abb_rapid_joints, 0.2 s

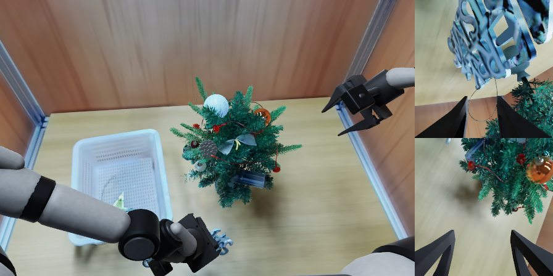R joints -74 65 -77 -63 25 -54 -69, 434 -305 382, 3 54 -84, 82 46 33, 57. L joints -68 34 -112 -120 -113 -17 -46, 268 -27 178, 50 -34 -80, 80 55 26, 29. Camera -17 -12 882, 63 -3 -78, -3 -100 1
T_ROB_R: MoveAbsJ [-74.1,64.6,-77.3,-63.2,24.8,-53.8,-69.3], vmax, fine, tool0;
T_ROB_R: g_MoveTo 57.3;
T_ROB_L: MoveAbsJ [-67.7,33.6,-112.5,-120.5,-113.3,-16.8,-45.9], vmax, fine, tool0;
T_ROB_L: g_MoveTo 29.4;

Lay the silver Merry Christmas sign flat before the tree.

T_ROB_R: g_MoveTo 59.3;
T_ROB_L: MoveAbsJ [-60.3,24.0,-117.1,-115.3,-124.1,-14.4,-53.5], vmax, fine, tool0;
T_ROB_L: g_MoveTo 18.9;
